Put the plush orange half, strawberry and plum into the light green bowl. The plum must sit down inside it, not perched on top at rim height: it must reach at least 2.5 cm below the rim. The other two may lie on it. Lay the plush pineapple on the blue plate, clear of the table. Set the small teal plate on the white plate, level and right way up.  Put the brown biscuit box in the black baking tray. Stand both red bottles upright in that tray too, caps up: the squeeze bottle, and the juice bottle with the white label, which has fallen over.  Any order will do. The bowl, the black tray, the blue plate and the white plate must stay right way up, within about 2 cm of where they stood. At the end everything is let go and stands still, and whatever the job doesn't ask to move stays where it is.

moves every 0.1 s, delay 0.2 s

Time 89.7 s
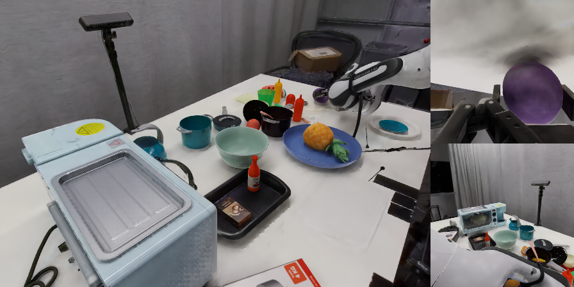C533 R622619535478558578404500473071e652540387

hold
hold
hold
hold
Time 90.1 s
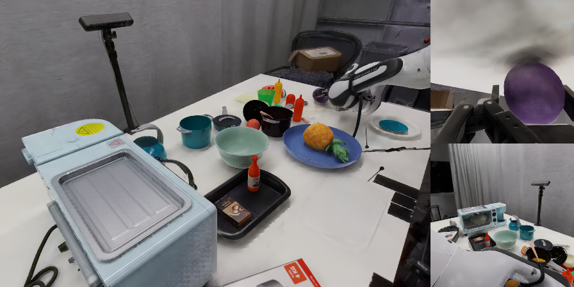C533 R622619535478558578404500473070e652541387

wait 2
R500501502
R499503505
R499502505
R499503506
R498503507
R499503506
R499502505
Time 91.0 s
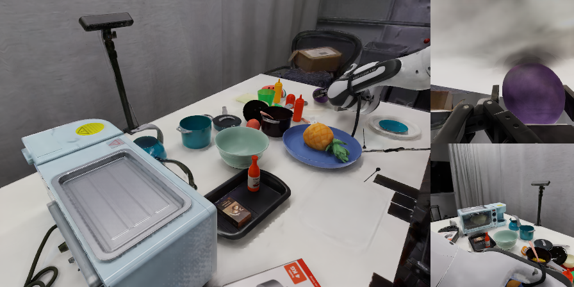C533 R621619536477558578404499473070e651543387

R500501504
R501500503
R501500502501500500460
R501500501500500500460
